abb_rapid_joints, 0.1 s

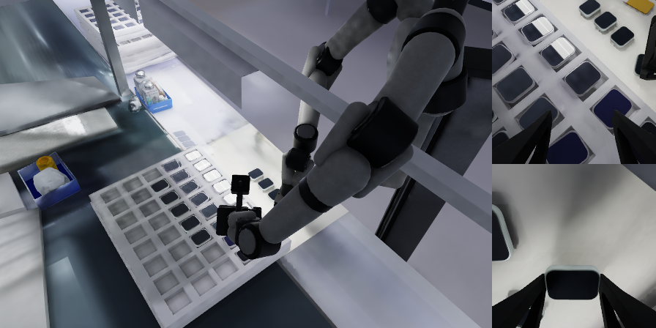R joints -38 2 -91 -93 -53 10 -78, 232 172 12, 1 1 -100, 12 99 1, 47. L joints -71 64 -113 -70 51 -39 -45, 335 303 120, 16 -70 -70, -98 -22 0, 55. Camera 170 806 846, 20 -67 -71, -96 -29 0
T_ROB_R: MoveAbsJ [-37.8,1.9,-91.2,-92.6,-53.4,10.0,-77.7], vmax, fine, tool0;
T_ROB_R: g_MoveTo 47.2;
T_ROB_L: MoveAbsJ [-70.6,64.0,-112.6,-69.9,51.3,-39.1,-44.6], vmax, fine, tool0;
T_ROB_L: g_MoveTo 55.2;

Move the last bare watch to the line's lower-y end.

T_ROB_R: MoveAbsJ [-39.8,3.9,-90.1,-96.3,-52.0,11.0,-79.2], vmax, fine, tool0;
T_ROB_R: g_MoveTo 41.0;
T_ROB_L: g_MoveTo 54.4;
